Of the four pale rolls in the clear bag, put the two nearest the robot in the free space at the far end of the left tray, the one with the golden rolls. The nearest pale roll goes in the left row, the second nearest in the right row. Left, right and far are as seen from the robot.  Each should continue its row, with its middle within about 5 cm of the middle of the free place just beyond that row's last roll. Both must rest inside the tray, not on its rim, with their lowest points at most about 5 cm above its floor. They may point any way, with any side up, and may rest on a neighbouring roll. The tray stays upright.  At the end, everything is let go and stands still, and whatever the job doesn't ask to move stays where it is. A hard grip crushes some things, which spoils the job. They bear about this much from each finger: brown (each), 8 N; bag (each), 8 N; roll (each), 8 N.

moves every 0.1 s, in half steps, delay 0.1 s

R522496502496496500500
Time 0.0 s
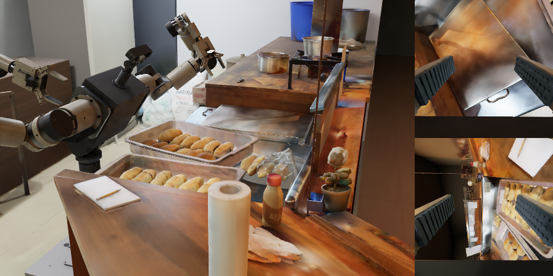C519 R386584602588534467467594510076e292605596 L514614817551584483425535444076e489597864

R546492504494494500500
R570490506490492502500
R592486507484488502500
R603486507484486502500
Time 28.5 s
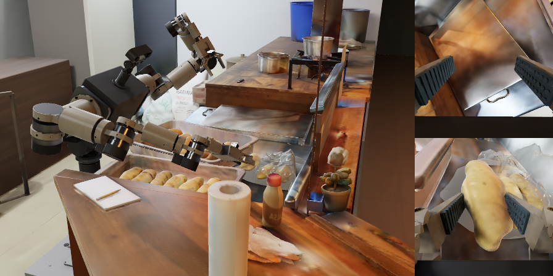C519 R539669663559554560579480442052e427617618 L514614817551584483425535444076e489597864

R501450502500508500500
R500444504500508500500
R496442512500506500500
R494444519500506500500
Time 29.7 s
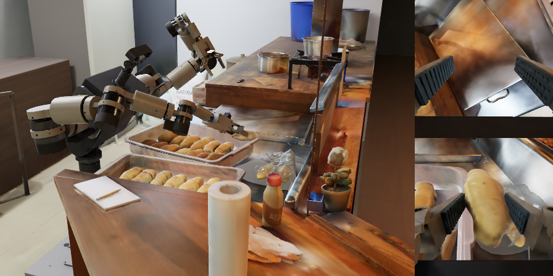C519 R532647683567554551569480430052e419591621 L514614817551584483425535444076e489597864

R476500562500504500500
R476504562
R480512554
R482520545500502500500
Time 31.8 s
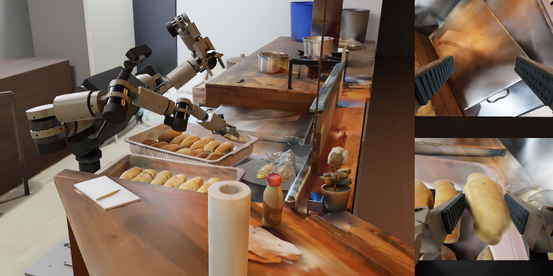C519 R527658703562561550574475438051e422592634 L514614817551584483425535444076e489597864

R502524506491492503500
R502522506491492503500
R503522508491490503500
R503524508491492503500
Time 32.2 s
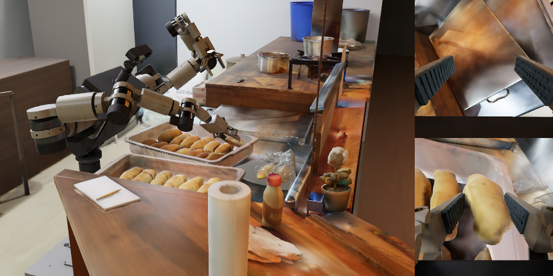C519 R527663705556566550580473446051e424596639 L514614817551584483425535444076e489597864

R502524506492492503500
R501530502496494501500
R502536499496496501500
R500532496
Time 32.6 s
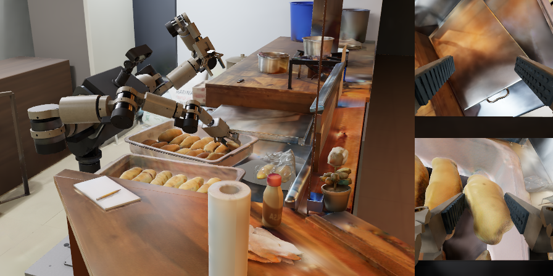C519 R528669705553569549582472451051e426600642 L514614817551584483425535444076e489597864

R501528491
R500514494500500500514
R500502500500502500512
R500500500500500500508
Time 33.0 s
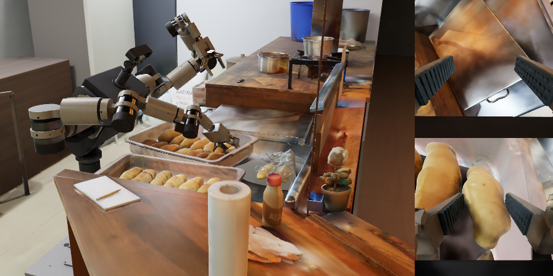C519 R528673704553569549582472451062e427603641 L514614817551584483425535444076e489597864

hold
hold
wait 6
R497482497
R493464494
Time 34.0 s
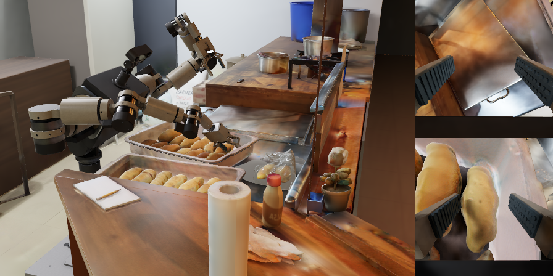C519 R527671704553570549583472451063e426601641 L514614817551584483425535444076e489597864

R490452491
R490444489
R486432486
R482422481
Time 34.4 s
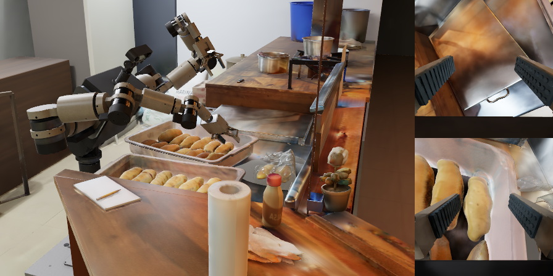C519 R524659701553570549583472451063e423593640 L514614817551584483425535444076e489597864

R482424481
R483428483
R489444487
R495462491
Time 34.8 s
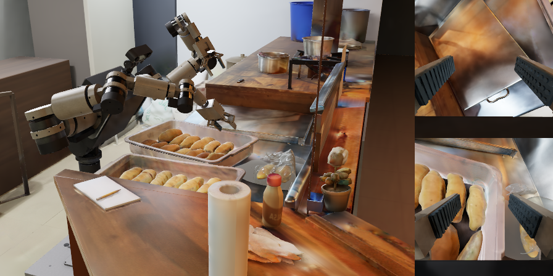C519 R521644698553570549583472451063e418585638 L514614817551584483425535444076e489597864

R496482495
R499496498
hold
hold
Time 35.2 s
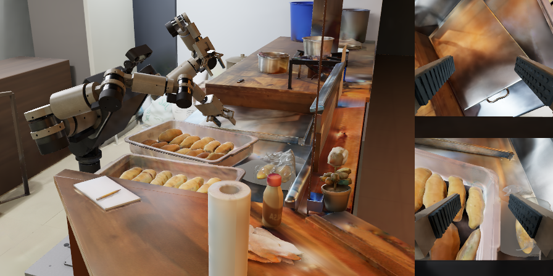C519 R520642697553569549582472451063e417583638 L514614817551584483425535444076e489597864

hold
hold
hold
hold
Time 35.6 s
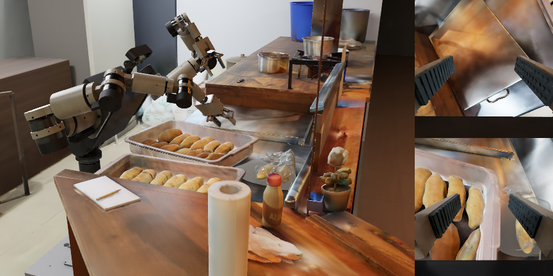C519 R520642697553569549582472451063e417583638 L514614817551584483425535444076e489597864

hold
hold
hold
hold
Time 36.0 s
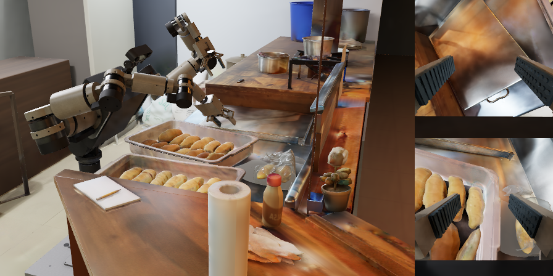C519 R520642697553569549582472451063e417583638 L514614817551584483425535444076e489597864

hold
hold
hold
hold
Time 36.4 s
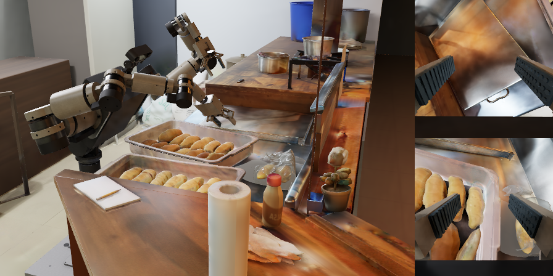C519 R520642697553569549582472451063e417583638 L514614817551584483425535444076e489597864

done
